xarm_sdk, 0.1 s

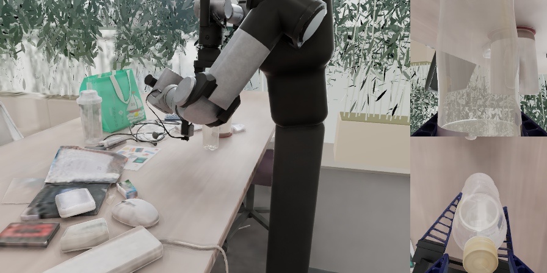R 269 -147 225, 0 1 -100, -100 1 0, 53. L 265 -153 125, -29 -80 -53, 94 -34 -1, 62. Camera -87 1016 450, 29 -90 -31, -95 -31 0
right.set_servo_cartesian([269.0, -147.1, 224.6, -179.9, 0.3, -90.3])
right.set_gripper_position(435)
left.set_servo_cartesian([264.8, -153.1, 125.5, -179.3, 57.9, 70.7])
left.set_gripper_position(509)

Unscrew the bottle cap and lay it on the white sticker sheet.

right.set_servo_cartesian([267.8, -146.6, 221.5, -180.0, 0.4, -90.1])
right.set_gripper_position(424)
left.set_servo_cartesian([264.9, -153.0, 125.5, -179.4, 57.8, 70.6])
left.set_gripper_position(173)
